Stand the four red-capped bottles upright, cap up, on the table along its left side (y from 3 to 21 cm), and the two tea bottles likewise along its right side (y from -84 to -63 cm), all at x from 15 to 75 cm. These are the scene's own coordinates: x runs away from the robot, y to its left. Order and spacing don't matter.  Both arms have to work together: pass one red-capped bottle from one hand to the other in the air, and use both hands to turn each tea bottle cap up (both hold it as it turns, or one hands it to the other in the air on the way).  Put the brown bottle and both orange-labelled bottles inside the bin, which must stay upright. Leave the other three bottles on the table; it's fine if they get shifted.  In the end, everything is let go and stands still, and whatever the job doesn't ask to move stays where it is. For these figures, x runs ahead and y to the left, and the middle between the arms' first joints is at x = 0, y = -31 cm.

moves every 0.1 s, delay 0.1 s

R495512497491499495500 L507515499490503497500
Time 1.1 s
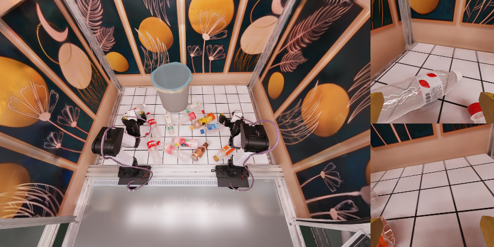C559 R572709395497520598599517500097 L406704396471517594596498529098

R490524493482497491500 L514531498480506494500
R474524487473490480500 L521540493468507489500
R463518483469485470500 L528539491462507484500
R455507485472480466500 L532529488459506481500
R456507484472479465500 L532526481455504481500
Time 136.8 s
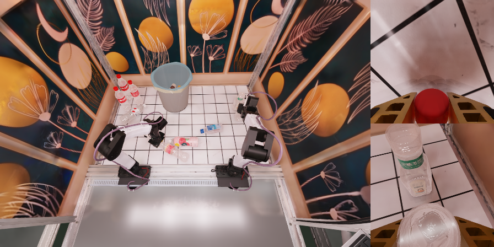C559 R598702402522565573596499471038 L450732350502600500551499586028

R500498501
R500497501
R500497501
R500497501
R500497502
R500497502
R500497501
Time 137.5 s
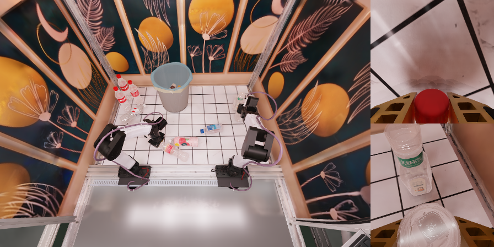C559 R598702402522565573596499471038 L450732350502600500551499586028

hold
hold
hold
R500499500500500500540 L496488496499499501500
R500499500500500500540 L493476493
R500500500500500500534 L492453491497502502500
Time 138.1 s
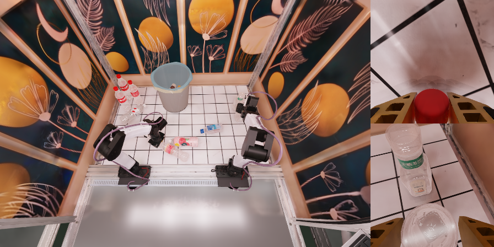C559 R598701403522565573596499471065 L450731349502600500551499586028

R499501500500500500512 L493433492497504503500
R498486495500500500506 L489428507508512496500
R496470490 L480434516519519491500
R492465473496500501500 L468447521529524491500
R488466458492500502500 L468454528537529493500
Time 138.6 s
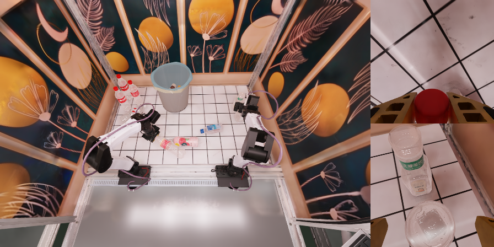C559 R598697402522565573596500471087 L445710353509599513556485581028

R486468447489500503500 L469459531541529500500
R485471443485500504500 L472456538545527504500
R489472458489500503500 L474449543548524509500
R492473472494500501500 L473445544549521513500
R496486487498499500500 L472442543549518518500
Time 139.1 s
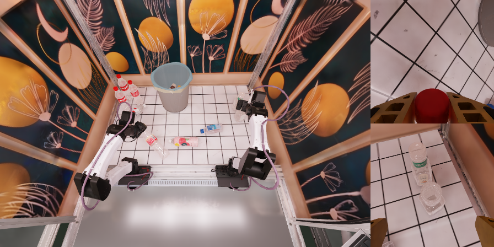C559 R594677388521568570596500471087 L428697361516584552571454553028

R499495497501499499500 L471439542550515522500
R501507501500500500500 L469435540549511527500
R501515503499500500500 L466430538549507531500
R501515503 L463426534547501536500
R501514503 L460423531546496539500
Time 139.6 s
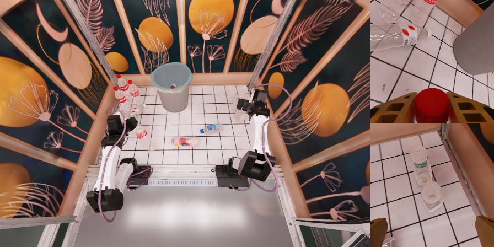C559 R593675387521568570596500471087 L413685371504554584586456524028

R501510504 L461421526544493541500
R501509504 L459419523542489542500
R501509504 L460425518540486543500
R502509504 L460432514539483543500
R501508503 L476461512526490528500
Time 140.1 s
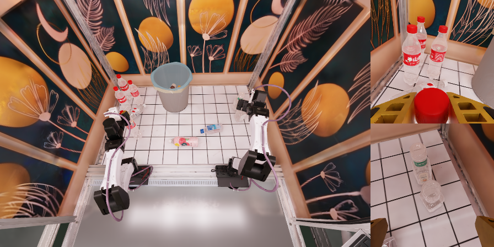C559 R593677387521568570596500471087 L399672380480512597597492521028

R501506502 L492485511513498512500
R500502501 L501479507511501505500
L502472504512502503500
L502469504512501503500
L502471503511501503500
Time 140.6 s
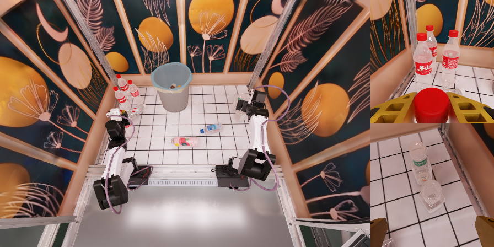C559 R593678388521568570596500471087 L396677382477510597597499524028

L502473503511501503500
L501473503511501503500
L501475503510501503500
L501478502508501502500
L501482501506501502500
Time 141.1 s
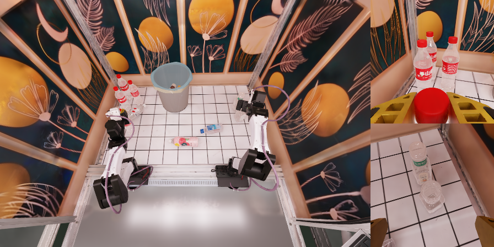C559 R593678388521568570596500471087 L396673382476504597597499524028

L501486501505501501500
L501489501503501501500
L502492501
L501495501
L501496501
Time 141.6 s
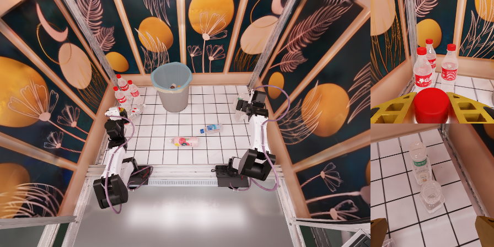C559 R593678388521568570596500471087 L396671383477501597597499523028

L500497500
hold
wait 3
L501499500502500500500
L501497501505501500500
L501498499511500502500
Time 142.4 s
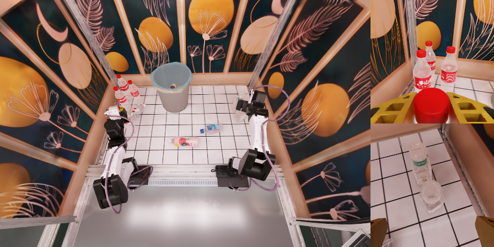C559 R593678388521568570596500471087 L396669383477499597597499523028

L501501498516500503500
L501515497510500501500
L501521498503500500500
L500521498498500499500
L500523496496499499500
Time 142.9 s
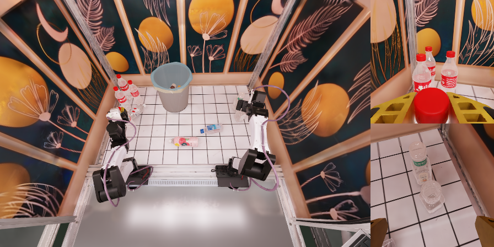C559 R593678388521568570596500471087 L396671384478490597597499522028

L500524496495499499500
L500525497495499499500
L500521497496499499500
L500520497496499499500
L500517496496499499500
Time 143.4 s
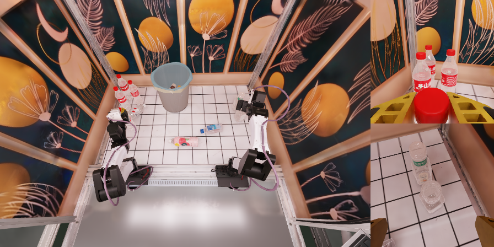C559 R593678388521568570596500471087 L396673384478491597597499522028

L500517496497499499500
L500514497497499499500
L500508498
hold
hold
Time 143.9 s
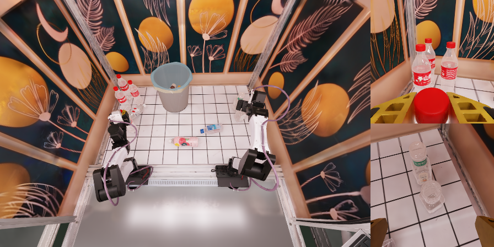C559 R593678388521568570596500471087 L396677383478494597597499522028

hold
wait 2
L499499500500500500540
L500499500500500500540
L500500500500500500540
L500500500500500500521
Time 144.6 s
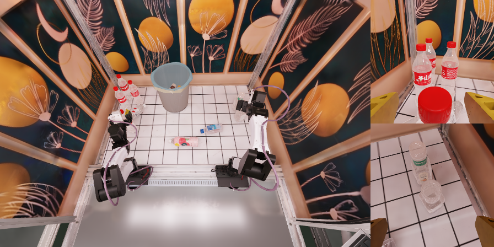C559 R593678388521568570596500471087 L396677383477494597597499523071

L500499500500500500512
hold
hold
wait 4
L501509496492500498500
L502518493484500496500
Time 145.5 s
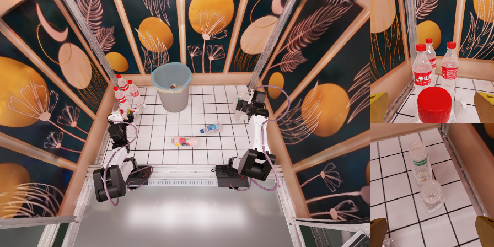C559 R593678388521568570596500471087 L396677383477494597597499523087

L507516476479500494500
L510511462475500494500
L513494450479500494500
L514486446480501495500
L509484462489500497500
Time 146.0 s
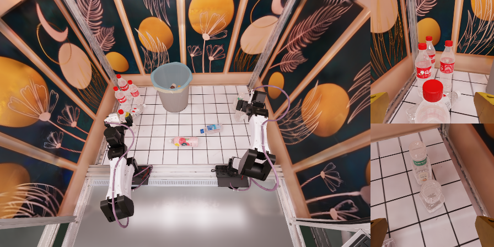C559 R593678388521568570596500471087 L400668370477502597597499523087

L505483480497501499500
L502498494
L501500498
L502498498
L503497498
